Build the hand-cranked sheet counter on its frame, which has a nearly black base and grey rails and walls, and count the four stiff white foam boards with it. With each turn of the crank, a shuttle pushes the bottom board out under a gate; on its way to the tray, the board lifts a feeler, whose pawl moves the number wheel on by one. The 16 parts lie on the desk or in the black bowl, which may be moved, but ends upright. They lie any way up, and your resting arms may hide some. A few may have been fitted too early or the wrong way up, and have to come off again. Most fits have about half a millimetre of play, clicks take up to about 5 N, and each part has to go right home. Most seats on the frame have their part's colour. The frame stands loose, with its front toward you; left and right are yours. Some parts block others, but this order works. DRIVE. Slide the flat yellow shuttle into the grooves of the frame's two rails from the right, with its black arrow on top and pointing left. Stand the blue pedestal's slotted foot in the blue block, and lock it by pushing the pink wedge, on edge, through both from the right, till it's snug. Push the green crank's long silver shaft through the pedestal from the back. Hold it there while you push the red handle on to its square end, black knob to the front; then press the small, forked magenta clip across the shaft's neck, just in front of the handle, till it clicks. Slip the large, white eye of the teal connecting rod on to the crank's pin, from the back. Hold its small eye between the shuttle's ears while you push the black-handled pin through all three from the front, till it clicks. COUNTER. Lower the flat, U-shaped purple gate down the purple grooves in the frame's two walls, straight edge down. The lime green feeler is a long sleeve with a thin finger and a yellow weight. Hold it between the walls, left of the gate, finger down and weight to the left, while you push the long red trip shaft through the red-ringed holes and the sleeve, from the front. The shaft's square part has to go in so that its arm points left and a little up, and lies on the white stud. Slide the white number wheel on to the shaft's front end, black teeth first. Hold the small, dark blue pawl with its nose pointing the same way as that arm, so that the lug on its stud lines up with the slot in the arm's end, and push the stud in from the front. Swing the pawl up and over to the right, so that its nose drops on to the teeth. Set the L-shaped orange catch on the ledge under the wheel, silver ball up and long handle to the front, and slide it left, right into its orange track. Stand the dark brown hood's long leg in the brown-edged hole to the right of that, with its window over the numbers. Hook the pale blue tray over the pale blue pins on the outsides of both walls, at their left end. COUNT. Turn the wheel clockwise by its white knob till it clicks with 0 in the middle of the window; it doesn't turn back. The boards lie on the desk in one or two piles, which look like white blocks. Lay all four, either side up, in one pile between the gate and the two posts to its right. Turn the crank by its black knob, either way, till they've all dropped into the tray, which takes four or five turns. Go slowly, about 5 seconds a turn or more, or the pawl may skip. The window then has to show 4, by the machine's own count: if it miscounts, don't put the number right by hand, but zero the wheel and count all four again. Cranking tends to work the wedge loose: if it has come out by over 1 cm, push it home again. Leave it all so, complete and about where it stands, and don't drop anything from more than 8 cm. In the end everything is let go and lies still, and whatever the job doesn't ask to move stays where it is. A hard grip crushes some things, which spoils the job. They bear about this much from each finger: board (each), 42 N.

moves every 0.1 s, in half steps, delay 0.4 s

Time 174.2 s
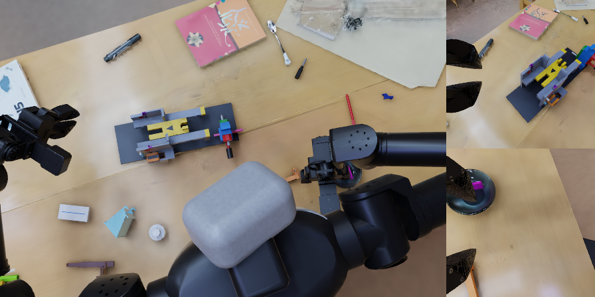C581 R571840281523597490403521489072e629735281 L408788316535587535455548425018e388749212

R514498503501494496500e503496499
R506498502
R503498503
hold
hold
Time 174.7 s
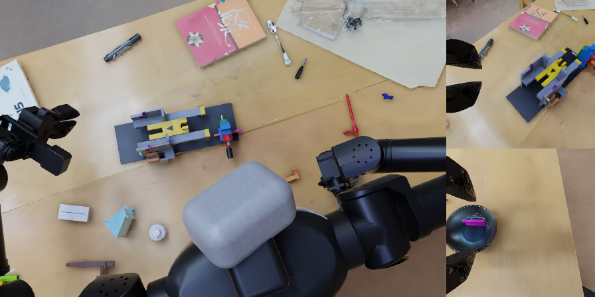C581 R585839283538592503412537470072e630733279 L408788316535587535455548425018e388749212

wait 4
R504500501e500498500
R514498503501504496500e503494499
R527494503502510494500e503488497
R540490505501514490500e505480498
R550488509502516488500e504474499
R559484514503516484500e506470502
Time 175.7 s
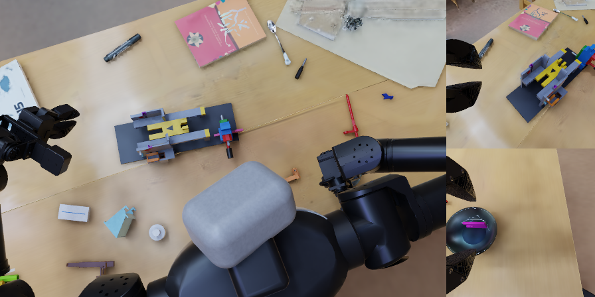C581 R586839284539592504412538470072e631732279 L408788316535587535455549425018e388749212

R564478516504518482500e503464503
R565474520506518481500e501460509
R565470526509516480500e497458516
R560470529507516479500e490456528
R552470528505514480500e483458538
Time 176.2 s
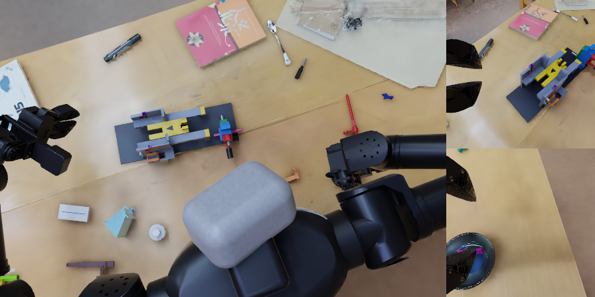C581 R598835286549587500414548483072e632725280 L408788316535587535455549425018e388749212

R540472531506510481500e476464545
R524474534508508484500e471474547
R507482530505506485500e465484552
R488492530504504489500e460496556
R469502521502502494500e458508555
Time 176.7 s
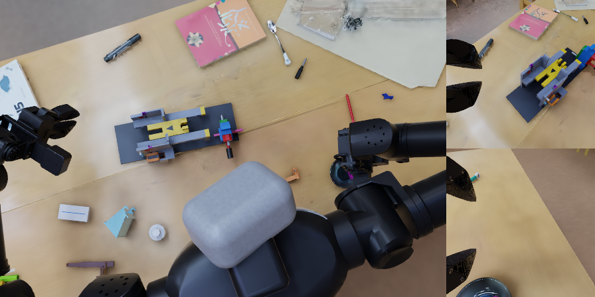C581 R612828293563578497422563499072e629716286 L408788316535587535455549425018e388749212

R456510512e455518552
R444518502e453528550
R436524491496502501500e453540545
R429530480494504504500e455546538
R425532472494504506500e458548530
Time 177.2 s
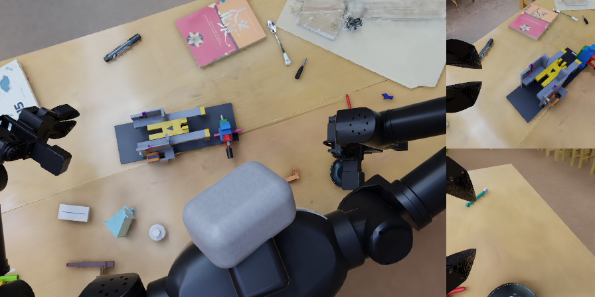C581 R610825301570571497429570506072e620713298 L408788316535587535455549425018e388749212

R428530465492504506500e462548523
R435526463491504508500e467546516
R443522463493504508500e475540511
R452518467494504506500e478536507
R463514472494504504500e484528505
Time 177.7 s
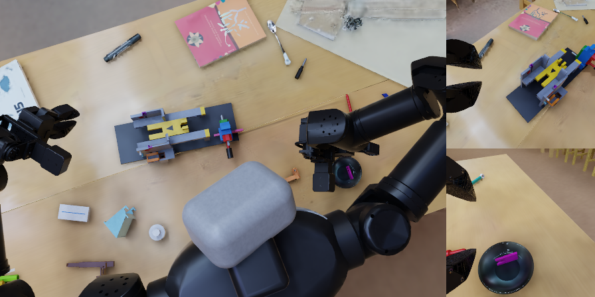C581 R593831297568573493427568505072e609722308 L408788316535587535455549425018e388749212

R480508485e490518503
R494504494e496508501
hold
hold
hold
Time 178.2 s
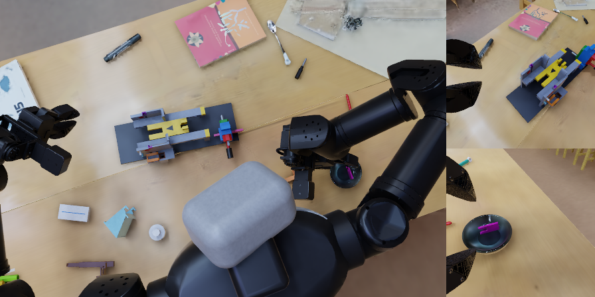C581 R580835289564576487424565504072e603731311 L408788316535587535455549425018e388749212

hold
R506496506e507494498
R524488517503500503500e527474488
R543480528506502508500e555454470
R550474526506502513500e574444451
R540474514506504519500e583450431
R516478495502506524500e584464417
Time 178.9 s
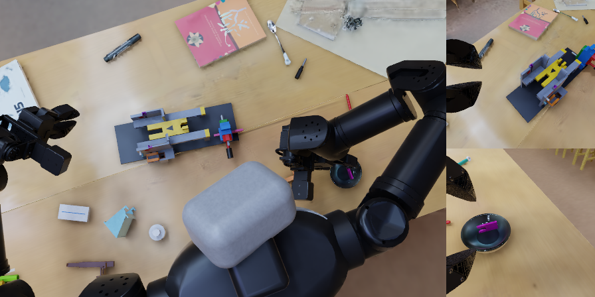C581 R581835290563576487423564504072e605730310 L408788316535587535455549425018e388749212

R489486483500506530500e572484413
R467494480502504532500e558500416
R457498479502502530500e542512432
R465500486502500520500e523512457
R482500496499500508500e507506486
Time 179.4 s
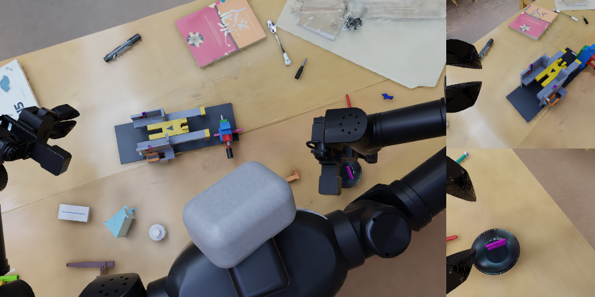C581 R589830292550586488414551507072e622720296 L408788316535587535455549425018e388749212

R494500498
hold
hold
hold
hold
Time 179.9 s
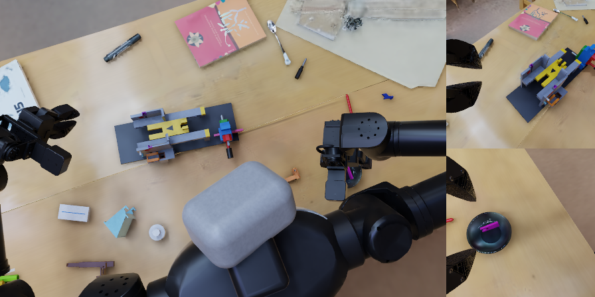C581 R582829289534593488407535508072e631722283 L408788316535587535455549425018e388749212

R500506500499508504500e508508484
R497522501493528514500e521520452
R494538504488550530500e530534417
R485542520490568541500e530546394
R481534531493574546500e519550390
R479520535496566543500e507546405
R490508530499544527500e500532439
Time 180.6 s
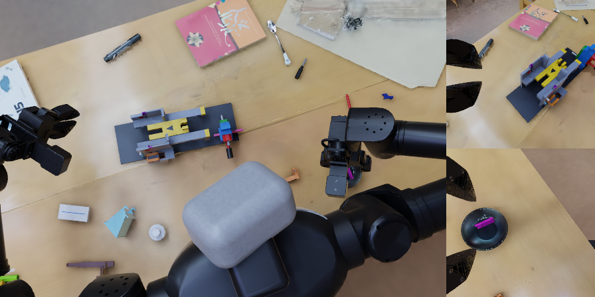C581 R581832288524595480406528520072e633724277 L408788316535587535455549425018e388749212

R499502516501518511500e500514477
R499500508
hold
hold
hold
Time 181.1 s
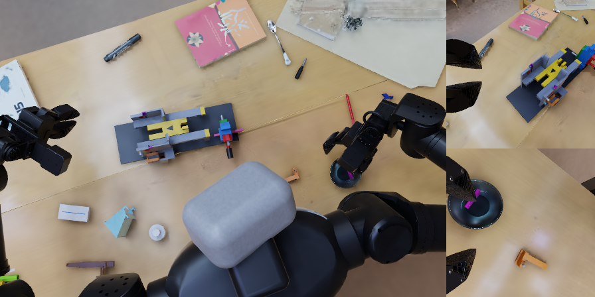C581 R577839293479594473423501563072e637734255 L408788316535587535455549425018e388749212

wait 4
R500498500500498500460
R500498500500500500460
R500504500500500500462
R499510497500500500479
R498512495501500498492
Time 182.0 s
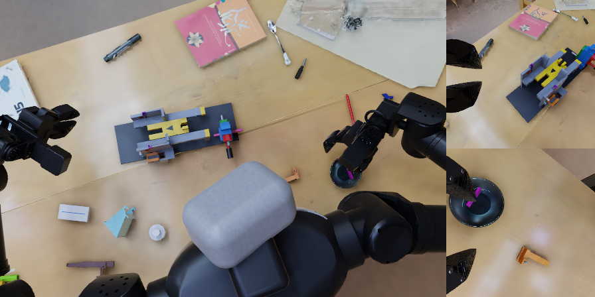C581 R576838294478594474423500564069e637734255 L408788316535587535455549425018e388749212

R499512496
R497508497
R498508499
R498508499
R499508497
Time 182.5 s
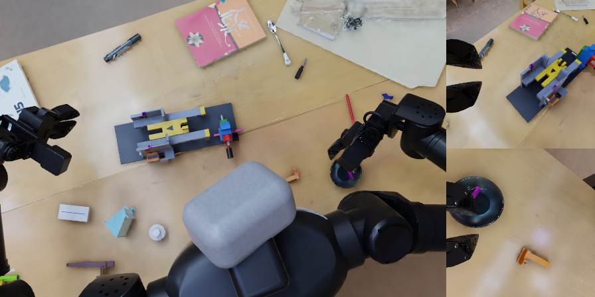C581 R576840293478594474423500564028e636734256 L408788316535587535455549425018e388749212

R499508497
R499510497
R499510497
R501506498
R500506500
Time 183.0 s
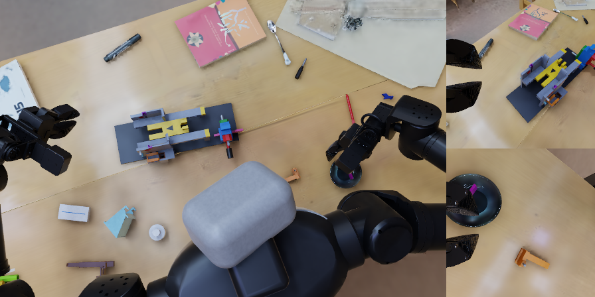C581 R575842293478594474423500564028e636734257 L408788316535587535455549425018e388749212

R500508500
R501508498
R499506497
R500504500500500500473
R499502502500500500473
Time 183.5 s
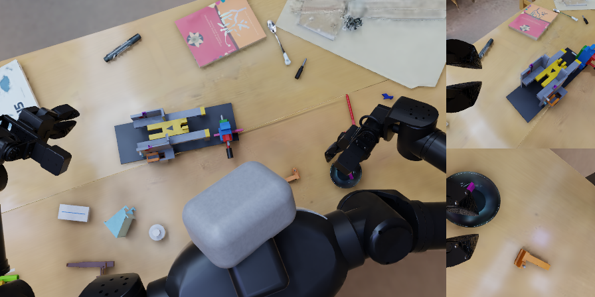C581 R575844292478594474423500564027e636734258 L408788316535587535455549425018e388749212

R500500500500500500482
R500500500500500500489
R500500500500500500489
R500500500500500500489
hold
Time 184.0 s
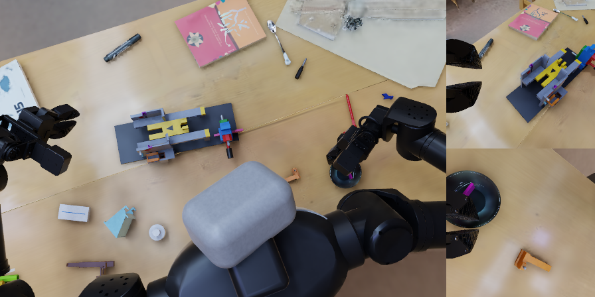C581 R575845292479594474423500564012e636735258 L408788316535587535455549425018e388749212

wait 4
R500498500
R503498503500514500490
R507498504500528500490
R509500505499534502490
R509500503499534502490
R509500503500534500490
R508500501500532500490
R504500499500518500490
R504500499500518500490
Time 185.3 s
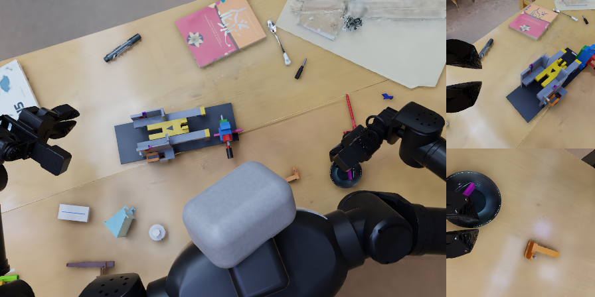C581 R576845294474594478435500576012e636736252 L408788316535587535455549425018e388749212

R506500502499524502490
R504500501499520502490
R504500501500520500490
R505500504500524500490
R505500504500522500490
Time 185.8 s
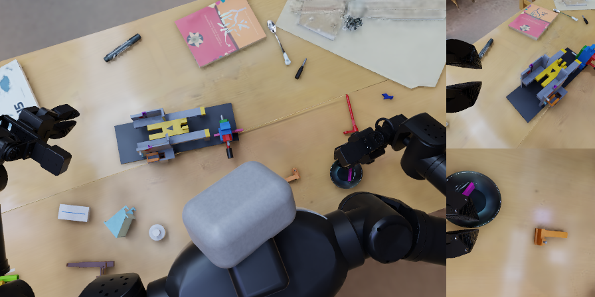C581 R578845295470594486457500590011e635739241 L408788316535587535455549425018e388749212

R504498506500522500490
R506498506502524501490
R506500506502522501490
R506500506500522500490
R506500506500524500490
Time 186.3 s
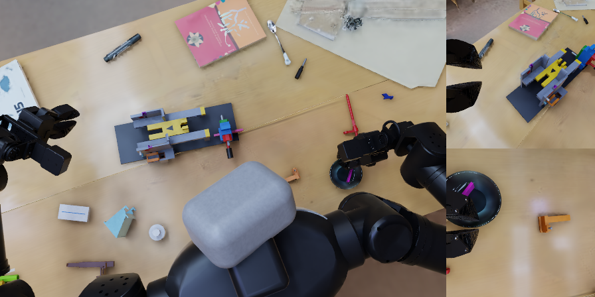C581 R580845296467594491476501597011e633741234 L408788316535587535455549425018e388749212

R506498508502522501490
R502500507502512501490
R500500506
R501500504
hold
